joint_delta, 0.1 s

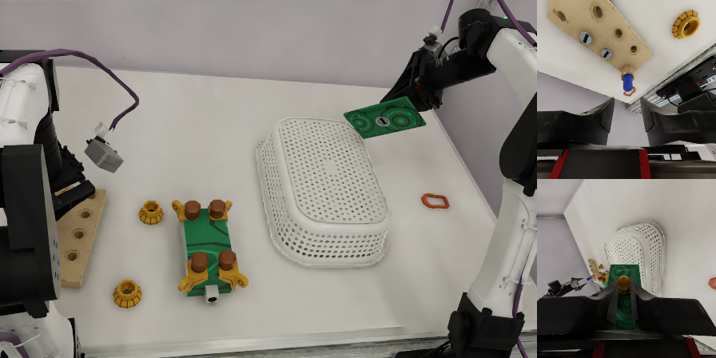R joints -10 118 115 -63 -37 18, 457 -269 198, 41 54 -74, -18 -75 -64, 22. L joints 6 81 67 -75 1 60, 214 358 130, 1 -2 -100, -81 -59 0, 53. Camera -249 190 731, 66 -24 -71, -15 -97 19

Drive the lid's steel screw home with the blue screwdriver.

R470457417805421356478 L502502509492500502499
